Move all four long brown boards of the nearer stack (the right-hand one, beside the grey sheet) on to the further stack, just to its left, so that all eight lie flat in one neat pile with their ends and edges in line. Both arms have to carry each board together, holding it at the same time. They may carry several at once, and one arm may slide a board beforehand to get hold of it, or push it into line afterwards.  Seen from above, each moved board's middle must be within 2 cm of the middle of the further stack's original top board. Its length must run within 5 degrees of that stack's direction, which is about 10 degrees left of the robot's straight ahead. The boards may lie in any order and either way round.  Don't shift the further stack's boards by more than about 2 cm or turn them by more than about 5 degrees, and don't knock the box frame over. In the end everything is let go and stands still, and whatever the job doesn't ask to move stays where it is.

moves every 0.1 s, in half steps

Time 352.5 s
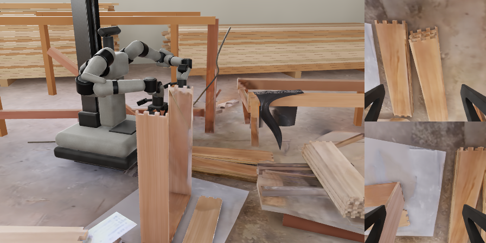C520 R467645639496600502538500592090e391586607 L499642715499600495535505593089e464587795

R499510515508508499473 L499506498500500500460
R504512533516514498473 L500512496500500500460
R501524553527524498484 L500520494498500501460
R502528561533530498500e485500499 L496524491496500501460e502486495
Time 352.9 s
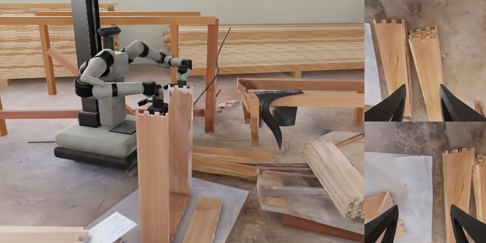C520 R467649648498599516549487586061e389589607 L498645715499600495536505593031e464588794

R504532571540536499500e485504501 L496528491496498501461e502482495
R509532574541540501500 L503520492499498498476
R517522573543542501500 L512518493
R514522576546542504500 L503528490498498501500
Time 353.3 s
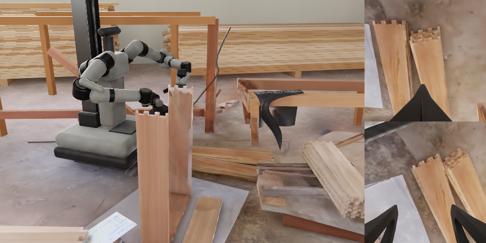C520 R470655662506590543570465563062e386592607 L498649713500600494536505593000e465587793

R517520566545542506500 L497536486495498504500
R521516560545542506500 L497540486e503514492
R526512552545544506500 L495540487e503514490
R529510549544544509500 L497538486496498501500
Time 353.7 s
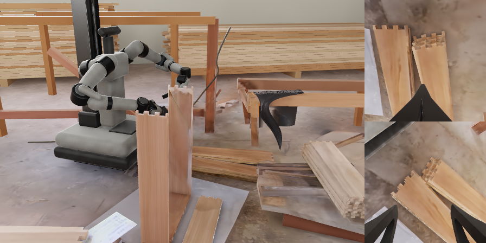C520 R473659671517576562584456531062e384598608 L496657712497600494536507593000e465591792

R533510541543546511500e499530509 L502534482
R536510531543546511500e502530510 L497544486
R539514513540546515500 L496544484497498503500
R541514506538546515500 L495544482495498504500
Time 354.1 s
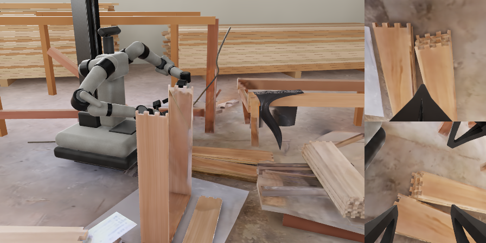C520 R479661679534556576592462486062e383606611 L496664709498600491536509593000e465597790

R539518502538546520500 L496546484
R541520495538546520500 L494546485494500502500
R541526484536546522500 L494546483
R537530479537544524500 L492546486
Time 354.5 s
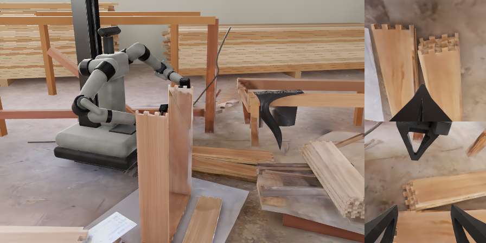C520 R485665679549543576587481455062e383613613 L495672706497599489536511593000e465603788

R535536474536544527500 L494544485497500503500
R534540472537544529500 L494544483495500504500
R529546470536540531500 L494544485
R526550467534538534500 L494542485496500501500
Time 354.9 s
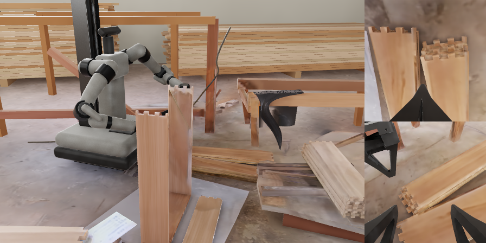C520 R491674673563536569569517429062e382621618 L494682704496599488536513592000e464610785

R523556465534538534500 L494540485494500502500
R519558467535536536500 L494540485
R512564470537534540500 L495538487
R510564470535532540500 L496536484497500503500
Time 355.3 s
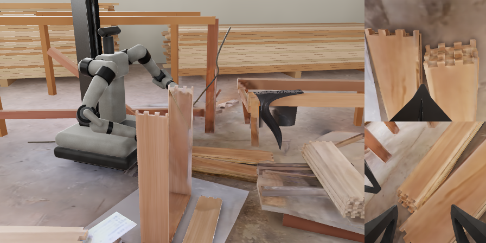C520 R494687667569537563542550424062e383627623 L493690701495599486536515592000e462616782

R506566476535528542500 L497534486
R503566480537526541500 L498534488496500501500
R497564482537522541500 L496530489
R495562487538520543500 L494530490
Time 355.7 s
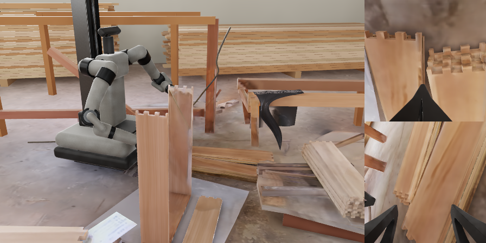C520 R492701664566542562510577437062e387632627 L493696699494599485536516592000e461620779

R493554494537516540500 L496526491496500501500
R499540496534512532500 L496524491
R503524497526508524500 L499522492
R502516499522506519500 L497520493
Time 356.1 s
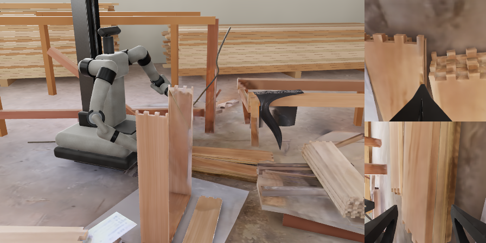C520 R488711664561544566486588454062e392635630 L492700698494598483536517592000e460623778

R506502500512502508500 L499510496
R510494498 L499504498
R511490496
R509492496
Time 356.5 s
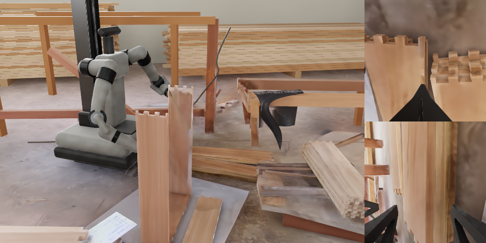C520 R489712664560543567484589457062e394635631 L492701697494598483536518592000e460624777

R507494497
R507494495
R503496497
hold
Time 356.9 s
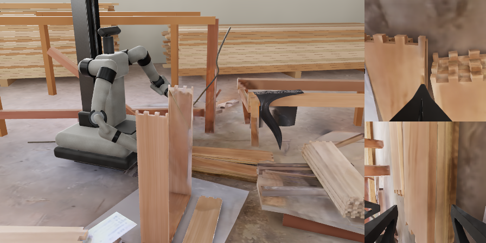C520 R490711663560543567484589457062e394636631 L492701697494598483536518592000e460624777

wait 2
R501508504501508497500 L496518506489500504500
R504516505502516493500 L492536512478500509500
R504524509500522489500 L484558521479500512500
R499530520502522489500 L480564521481500512500
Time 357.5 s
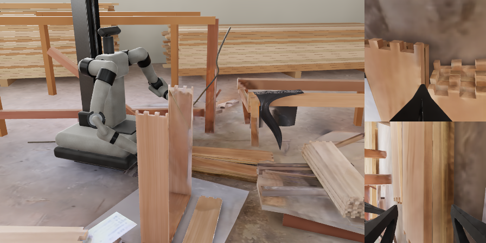C520 R491713663568540562485590459062e392638633 L491707699490595471535531588000e457627778

R503522518501516491500 L489558511490500506500
R503516514499508496500 L492548497
R505510509 L496542491
R508508505 L496540491
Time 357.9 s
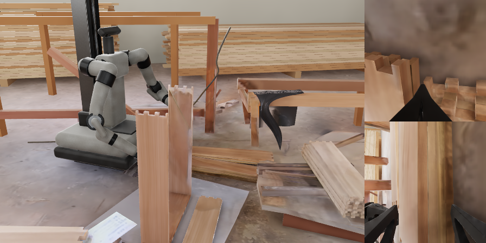C520 R491716667573537557484591462062e389641637 L490718700487594467535535587000e454631774

R504508505 L495528493
R504504505 L496514489
R505502502 L494502474
R504502500 L490500463
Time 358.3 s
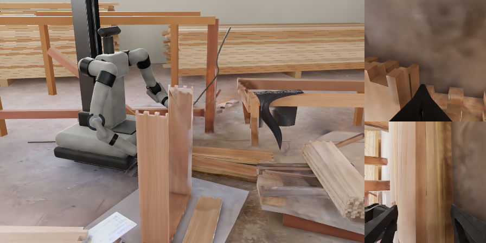C520 R491717668573537557484591461062e390642638 L489722699487593467534536587000e454633771

R501502497 L487498456
L479500452
L482500460
L485500465
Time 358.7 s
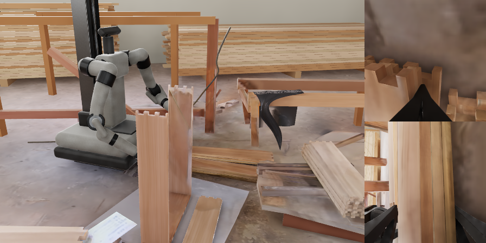C520 R491717667574537556484591461062e390642638 L487722691487594467535535587000e454635768

R500496500501500497500 L490500480
R500492500506500498500 L492500486
R499484498515500494500 L492498486
R499478498524500491500 L492498486
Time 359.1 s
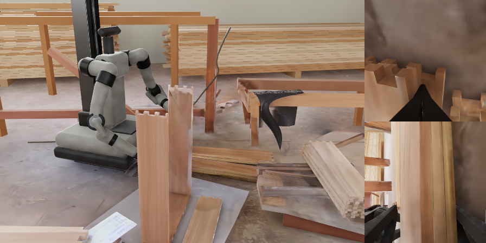C520 R491717666575533558486593465063e390641638 L487722691487594468535535587000e453635767

R497476499526500490500 L492498486
R501476502526500490500 L496498489
R505476507528498489500 L497498493
R507478508528498489500 L500498494
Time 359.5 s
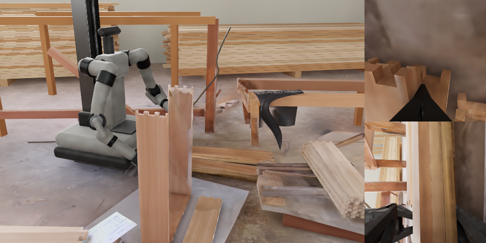C520 R490714664576519562491598481063e392641638 L486722689487594467534535587000e453636767

R508482510520500490500 L500498500
R509484512514500492500 L502496506
R509486514509498495500 L508490521
R510488515505498496500 L514482531
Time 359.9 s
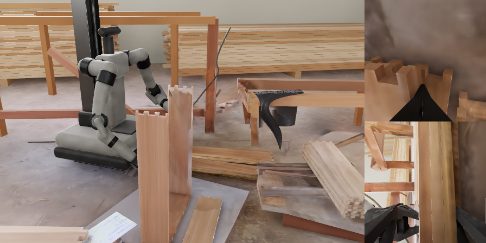C520 R490713664577513563494599487062e394641638 L486721690487593466534537587000e453635768

R510490515 L515460535
R508490514 L515446535
R507490512 L518442530
R505492509 L519462527
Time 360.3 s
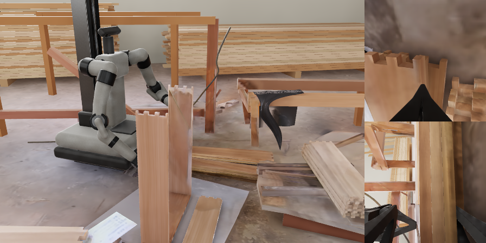C520 R490713665577512563494599487063e394642639 L486712692486593465533538586000e454632774

R504492505 L516470524
R504492500 L512472521
R504494499 L515470518
R503496497 L515476516
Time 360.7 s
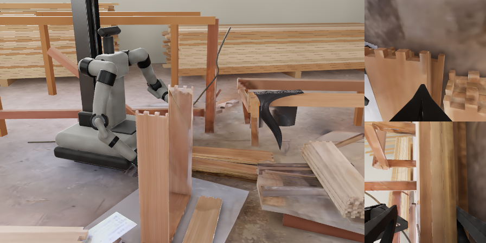C520 R490713666577511563495599488063e394642639 L486707694485593465533538586000e455629777

R501496497 L515480516
R501498497 L512482515
R501498497 L514484514
L513484512
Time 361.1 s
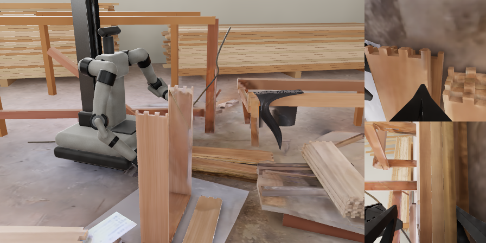C520 R490712666576511563495599488063e394642639 L487704695485593466534537586000e456627779

L513484512
L513486512
L515492511
L512496510
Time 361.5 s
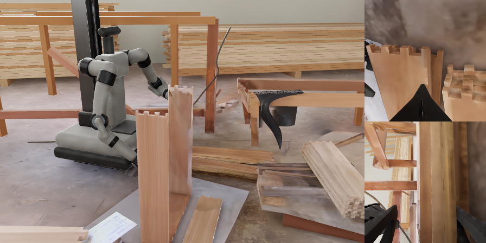C520 R490712666576511563495599488063e394642639 L487702696485593466534537586000e456626780

L512496508
L512496508
L512496508
L508498505
L506498504
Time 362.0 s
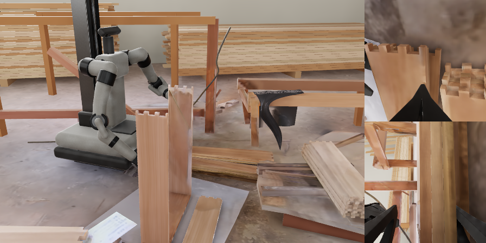C520 R491712666576511563495599488063e394642639 L488702697486593466534536587000e456626780

L505500502
L505500502
hold
hold
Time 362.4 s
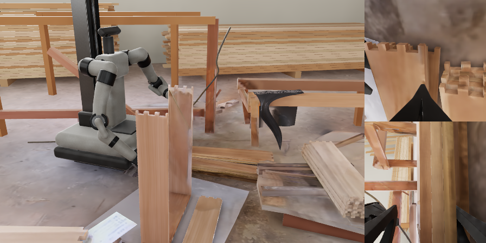C520 R491712666576511563495599488063e394642639 L488702697487593466534536587000e456626780

hold
hold
R500500500501500502460 L499490496492492507540
R500500500501500502460 L500482494482484515540
R501502502500500500460 L504470494473472525540
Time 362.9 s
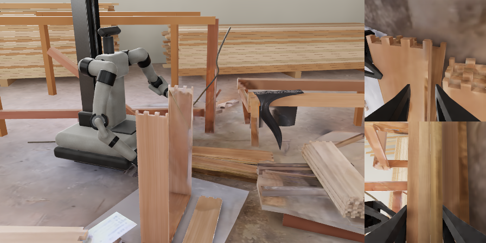C520 R491712666577511563495599489036e394642639 L490698695484589458526545586035e456625782

R501502502500500500465 L500466494470464533537
R501502502500500500465 L510456498464456540523
R501502504500500500465 L522448500461450545511
R501500502 L535446508464448546500
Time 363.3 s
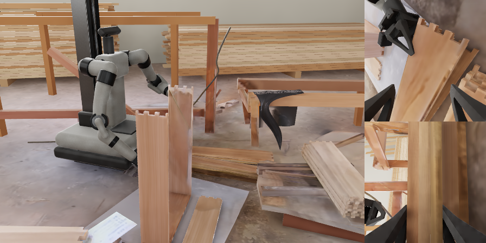C520 R491712666577511563495599489036e394642639 L494686693480569431485568572065e454624787

R499496503 L540446508465448548500
R498490501503500501490 L549450516467446549500
R496484500505500502490 L555454520470446550500
R493478498506500504490 L559462525473448551500
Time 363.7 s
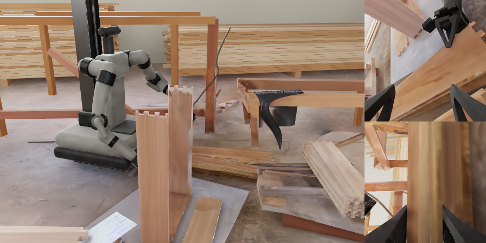C520 R490711666576511563493599490036e393641638 L505674695489544411439568541065e452621792

R493476498507500506490 L563466525473448553500
R491474499508500505490 L565476529476446554500
R489474498509500507490 L563484529477448556500
R486472497509500507490 L554496529477452558500
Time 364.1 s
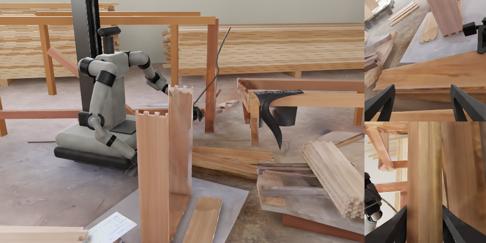C520 R489706666576511564490599494036e390641636 L518668700508529405412546507065e451619794

R488470496509500507490 L550500524477454558500
R486472497509500507490 L543514522479454562500
R487472499509500507490 L536522521479456564500
R487472499507500508490 L521538516480460565500
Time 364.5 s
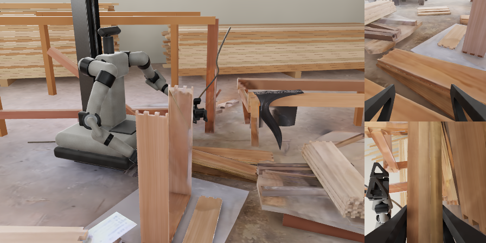C520 R488700666576511564485599500036e385639634 L530668705531522407405499468065e450619795

R487474499507500508490 L511546513480464565500
R487476499507498506490 L500554504479466568500
R487480499507498506490 L492558497478468571500
R489482500507498506490 L480564486476472571500
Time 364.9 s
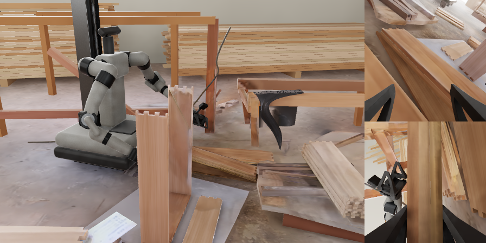C520 R486695665575512565481598504036e383638632 L532677706541525412426452452065e449622794

R490486502506500504490 L474568482474474572500
R490494502 L463570476472478573500
R493498503 L454568469470480574500
L446562459468484572500
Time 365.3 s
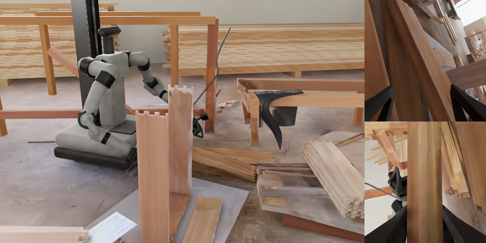C520 R486694665575512565480598506036e382637631 L526687701541527413467415458065e447628789

L442558454465488571500
L442544454464492563500
L447534456466492556500
L458524463472494543500
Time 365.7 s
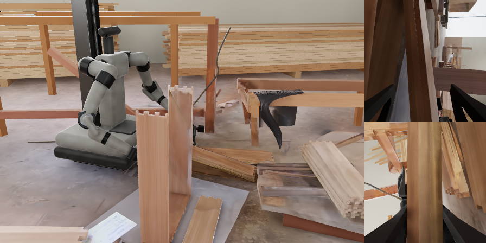C520 R486694665575511565480598506036e381637631 L518694693537521409506402480065e446634783

L463520469476498533500
L473516468484500519500
L480512465491500510500
L481510451493500505500
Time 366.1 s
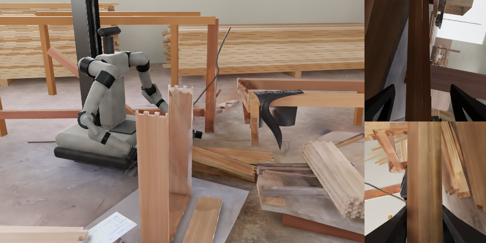C520 R485694665575511565480598506036e381637631 L514696687535516408518402490065e445637778

L481510445493498505500
L485512450495498504500
L487508456
L493510477
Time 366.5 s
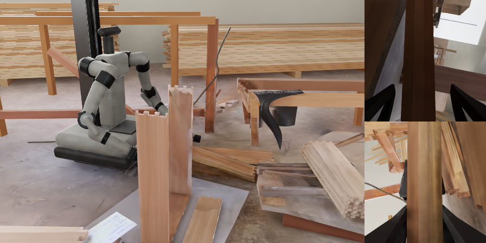C520 R485694665575511565480598506036e381637631 L512697679535513407519402494065e445640773

L496504489
L500506500
L498508501
L498508501
L498508501
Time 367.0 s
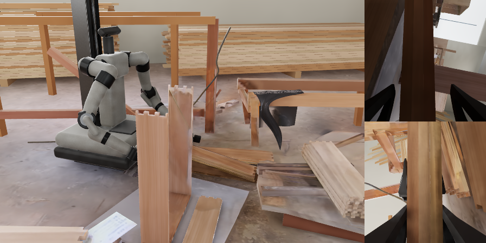C520 R485694665575511565480598506036e381637631 L512697678536513407519402494065e445640773

L497506499
hold
hold
hold
hold
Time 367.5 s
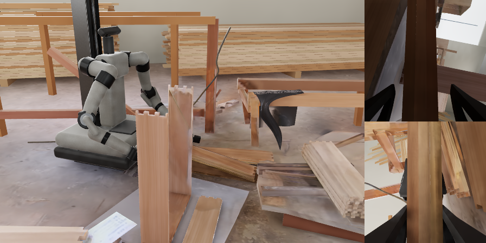C520 R485694665575511565480598506036e381637631 L511697678536514408520402493065e445640773

L498502501498500501460
L498504501498500501460
L498502501498500501460
R500498500 L497496499497500499464
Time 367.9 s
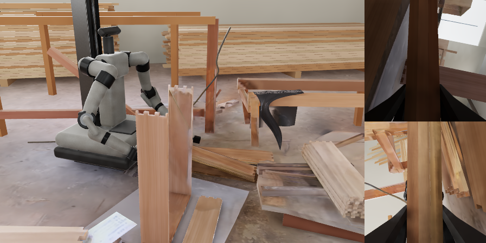C520 R485694665575512565480598506036e381637631 L511698678536514408520402493036e445640773

R500488504 L499486503499502496464
R499480509499502496490 L498476505498502494464
R499468513499502492490 L497462508495504493490
R503460514498504488490 L504452511495504491490
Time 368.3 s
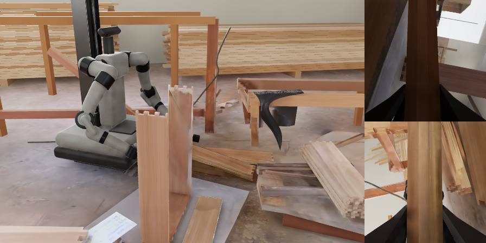C520 R483691667576511564480598506036e378637631 L510696680534513407518402493036e444639775

R508452514497504486490 L507442508494504490490
R509450514497504486490 L508440510493504488490
R509454512497504486490 L507446508494502490490
R508460510496504489490 L507452506494502490490
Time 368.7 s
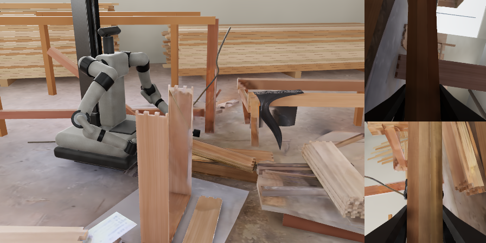C520 R483686670577509563485599505036e374636630 L510689682532511406514401493036e444637780

R510472505497504493490 L507466502495500493490
R511480500500502494490 L508476499496498495490
R512484498500502494490 L507482497496498495490
R512484498500502494490 L507482497496500495490
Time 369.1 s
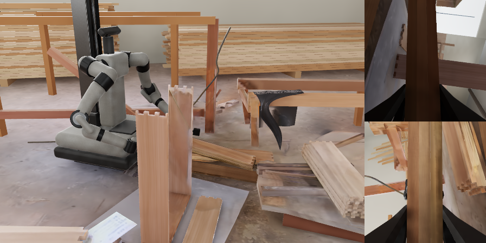C520 R483684671578508562486599504036e372636630 L509687682532510406513401494036e444636781

R512484498500502494490 L507480497496500495490
R512484498500502494490 L507480497496500495490
R512484498500502494490 L507480497
R509488496 L505486496
R507492497 L503490497
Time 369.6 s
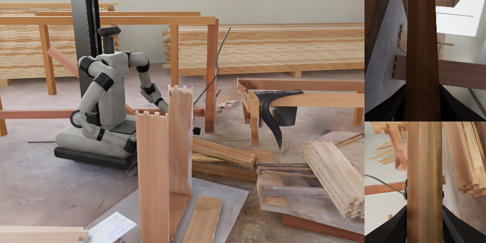C520 R483683671578507562488599504036e372636630 L510686682532509406511401494036e444636782

R507494497 L503492497
R506494498 L501494497
R504496499 L501494497
R504498499
